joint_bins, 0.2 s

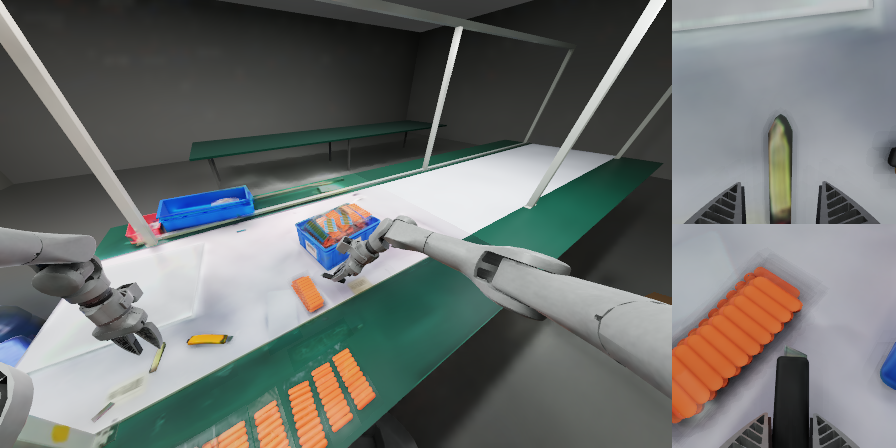R joints 5 -23 -70 -66 24 -36 43, 611 49 83, 16 54 -82, 96 -29 0, 23. L joints -51 69 154 -54 -110 54 -17, 332 642 66, -5 -2 -100, 35 -94 0, 45. Base. Camera 54 24 733, 83 3 -56, 2 -100 -2

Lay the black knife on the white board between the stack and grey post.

128 128 128 129 128 128 128 37 128 128 128 128 128 128 128 98 128 128 128
